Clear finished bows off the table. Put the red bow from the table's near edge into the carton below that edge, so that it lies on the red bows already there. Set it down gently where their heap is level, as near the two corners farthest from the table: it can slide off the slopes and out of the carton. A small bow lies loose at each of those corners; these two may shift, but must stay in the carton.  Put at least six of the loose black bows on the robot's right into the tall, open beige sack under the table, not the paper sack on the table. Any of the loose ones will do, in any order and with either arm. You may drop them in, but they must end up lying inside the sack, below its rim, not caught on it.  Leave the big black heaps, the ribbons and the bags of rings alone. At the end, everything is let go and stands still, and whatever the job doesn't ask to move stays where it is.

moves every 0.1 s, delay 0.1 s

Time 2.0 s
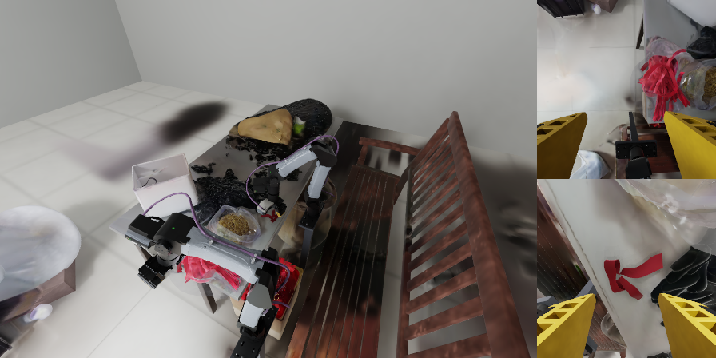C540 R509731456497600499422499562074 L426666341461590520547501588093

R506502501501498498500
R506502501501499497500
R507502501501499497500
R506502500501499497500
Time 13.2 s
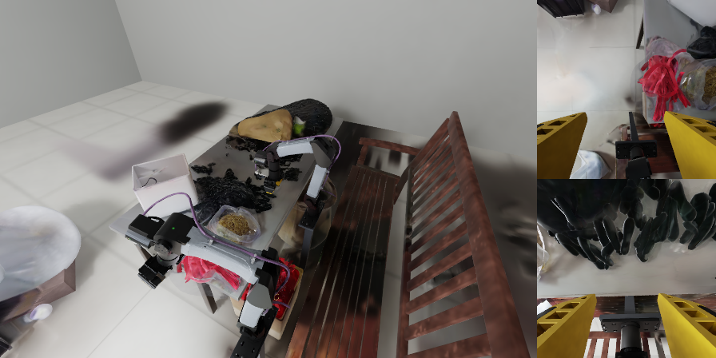C540 R513717490503600500553499585075 L426666341461590520547501588093

R508505579502524502507
R507505581502525502505
R507505582503526502507
R508506582503527502505
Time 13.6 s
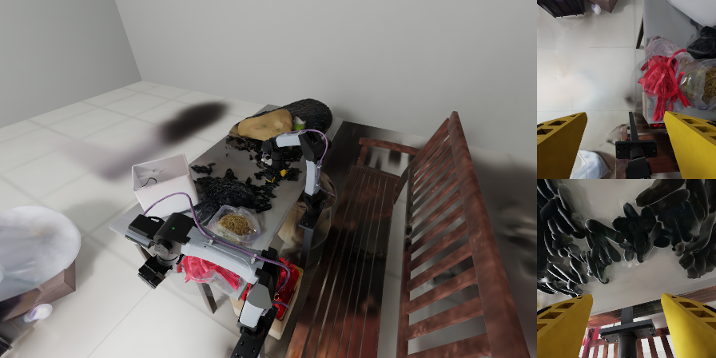C540 R517720517503600498577499564083 L426666341461590520547501588093

R509507581503529501507
R509508581502531501505
R509514572502530501500
R510519560500528500500
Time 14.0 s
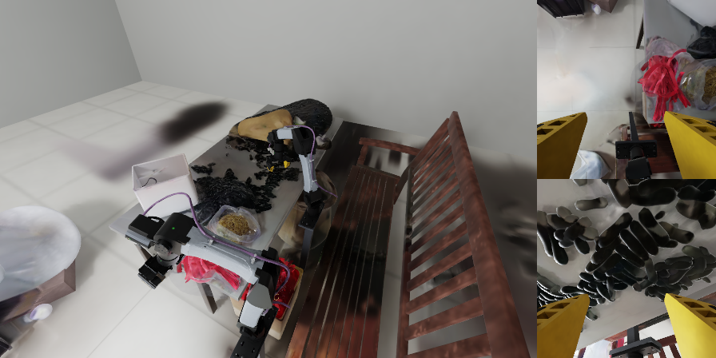C540 R519725546501600501593499537090 L426666341461590520547501588093

R508519538498521499500
R504516525498516499500
R502507508498510499500
R501499501499506499500
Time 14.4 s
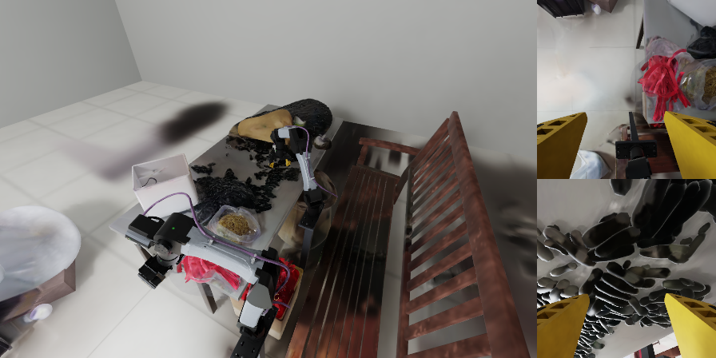C540 R521732558501600501598499519090 L426666341461590520547501588093

R501496498499503499500
R501496498
R500496498
R501496498
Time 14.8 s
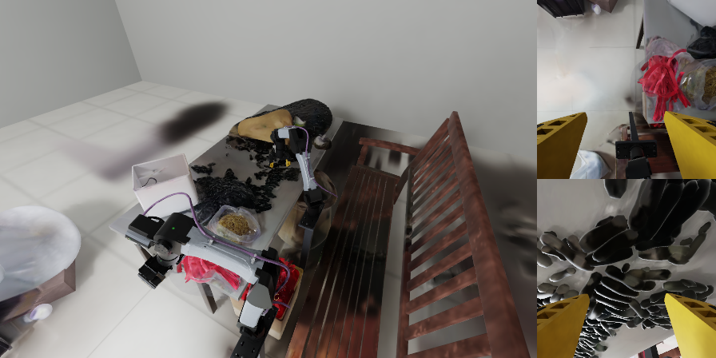C540 R521732558501600501599499517090 L426666341461590520547501588093

R501497497
R501498495
R501499495
R500499497
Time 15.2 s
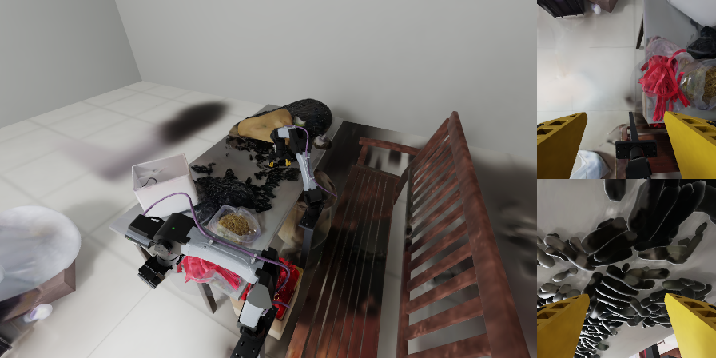C540 R521731558501600500599499516090 L426666341461590520547501588093

hold
hold
hold
hold
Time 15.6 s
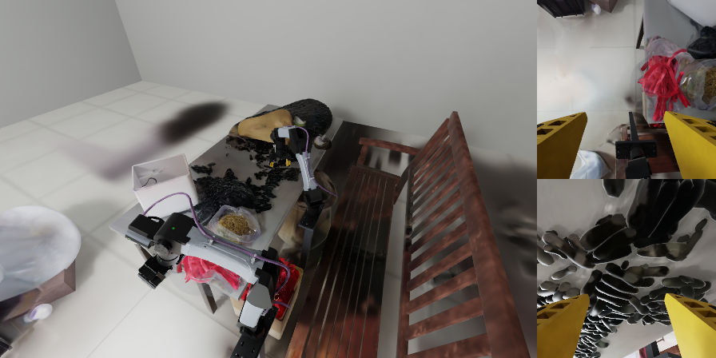C540 R521731557502600500599498516090 L426666341461590520547501588093

R500502500500496501500
R501503502500492501500
R501504502500489500500
R501505503500487500500
R501510503501490500500
R501513503501493500500
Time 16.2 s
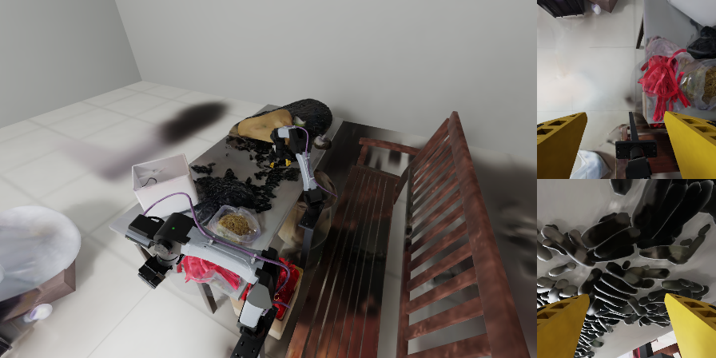C540 R521732557502600499597499524090 L426666341461590520547501588093

R501518503501496500500
R501523503501497501500
R501525502
R501524503
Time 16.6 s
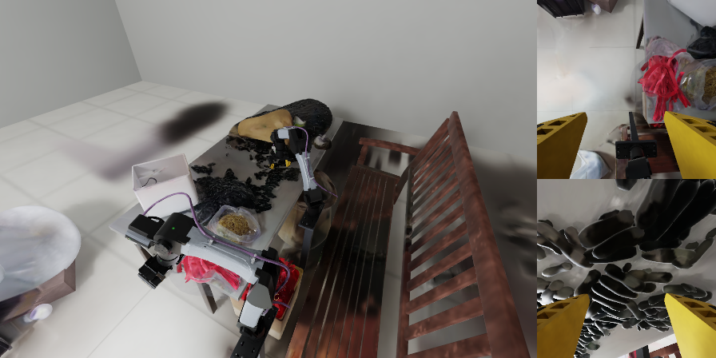C540 R522735557502600498596498526090 L426666341461590520547501588093

R500517505502498501495
R500512505503498501495
R501510504502498501491
R501509503502498501491
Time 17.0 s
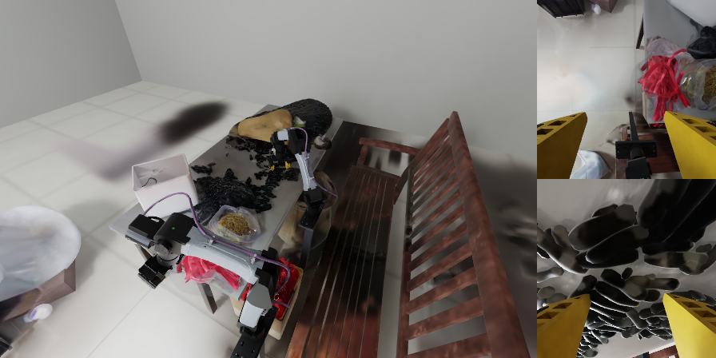C540 R522737557502600498596498526083 L426666341461590520547501588093

R501508503502498501491
R501508503502498500491
R501506503501498500491
R501503503501499500491
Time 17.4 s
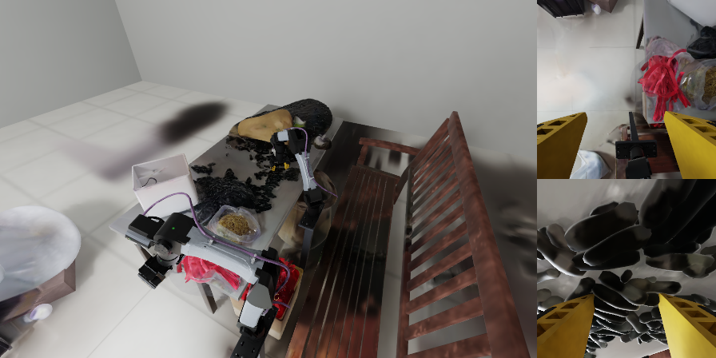C540 R521739557502600499596499528069 L426666341461590520547501588093

R501503502501500500491
R501502501500500500491
R501502500500500500495
R501501499500500500495
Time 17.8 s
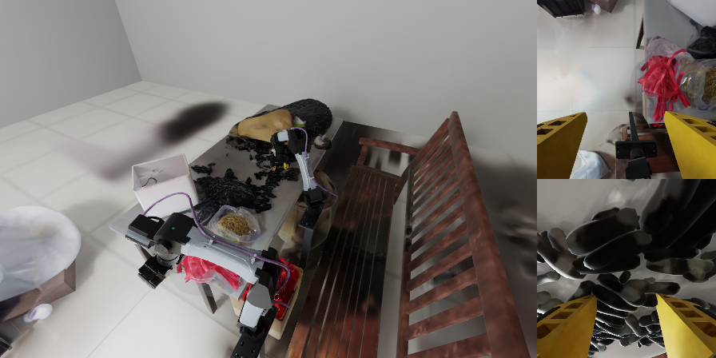C540 R521739558501600500596499528066 L426666341461590520547501588093

R501501499500500500495
R501501499499500500506
R501501498
R501501499
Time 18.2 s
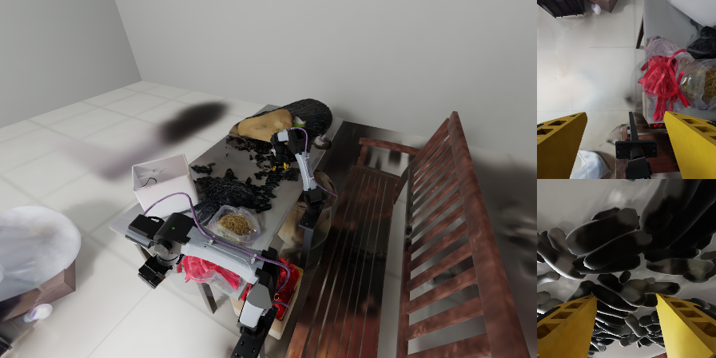C540 R522739558501600500596499529066 L426666341461590520547501588093

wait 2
R501491500
R501482500
R501462499500501500500
R501443499
R507437494500502500500
R514438485
R533452468
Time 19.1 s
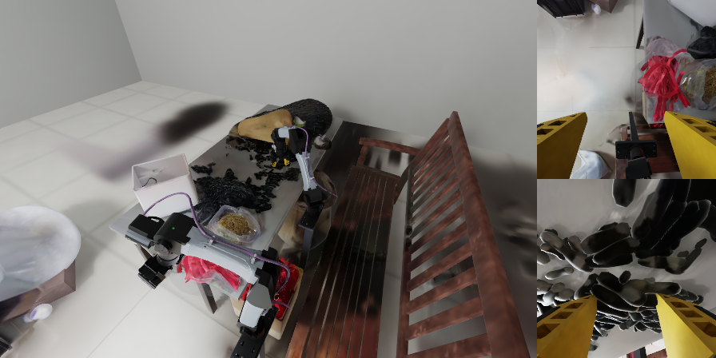C540 R523730559502600499596499527066 L426666341461590520547501588093

R546461459
R557472451501501500500
R558479456504500501500
R557484462507499502500
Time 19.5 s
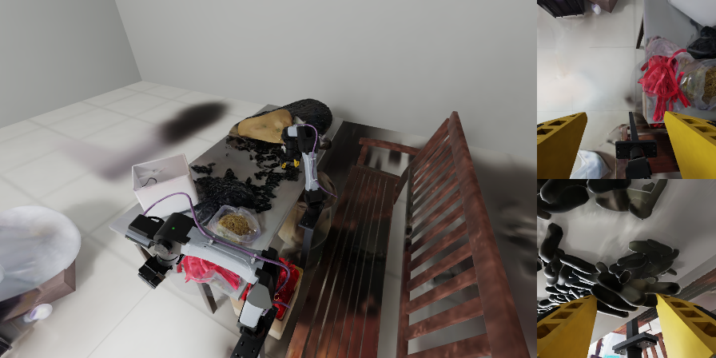C540 R543726542503600492597499523066 L426666341461590520547501588093

R557485465509498502500
R557486467510497502500
R558487467510496501500
R552488471509495500500
